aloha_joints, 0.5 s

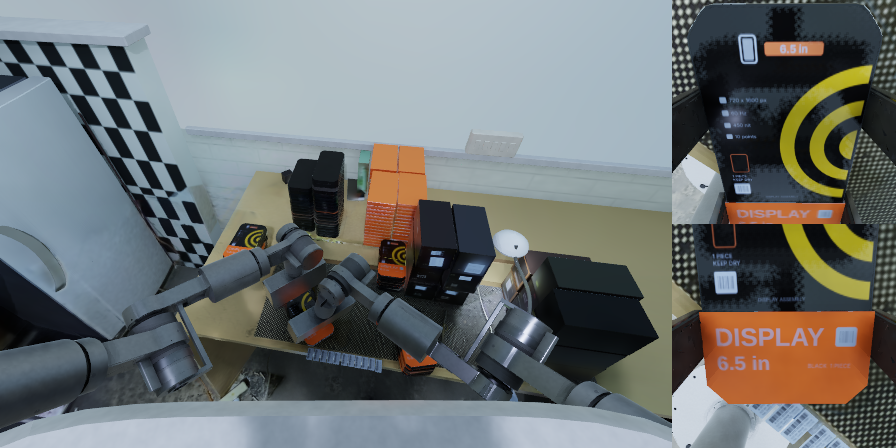R joints 143 -108 -144 -40 29 73 14, 470 59 50, 22 15 -96, 56 -83 -1, 87. L joints -125 -107 145 -44 -20 79 -84, 542 108 52, 0 0 -100, 57 -82 1, 85. Torso joints 371. Base. Camera 61 1 911, 69 0 -73, 0 -100 0
[-2.186, -1.863, 2.523, -0.772, -0.347, 1.371, -1.474, 0.90, 2.501, -1.891, -2.509, -0.702, 0.506, 1.277, 0.247, 0.92, 0.371, 0.000, 0.000, 0.000]

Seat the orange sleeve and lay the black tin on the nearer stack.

[-2.185, -1.861, 2.526, -0.782, -0.351, 1.382, -1.471, 1.00, 2.494, -1.884, -2.509, -0.731, 0.502, 1.285, 0.249, 0.90, 0.371, 0.000, 0.000, 0.000]
